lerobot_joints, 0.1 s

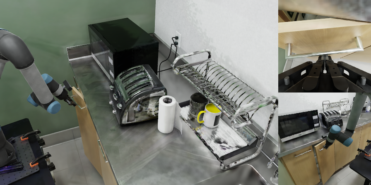R joints -163 -54 131 -196 -99 16, 493 245 -89, 50 -2 -87, -4 -100 0, 1. Camera 122 -1112 1009, 44 67 -60, 83 -55 0
{"j1.pos": -163.3, "j2.pos": -53.7, "j3.pos": 130.8, "j4.pos": -195.5, "j5.pos": -99.4, "j6.pos": 16.5, "grip.pos": 2}

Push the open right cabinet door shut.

{"j1.pos": -163.0, "j2.pos": -53.3, "j3.pos": 128.8, "j4.pos": -193.7, "j5.pos": -100.3, "j6.pos": 18.2, "grip.pos": 0}
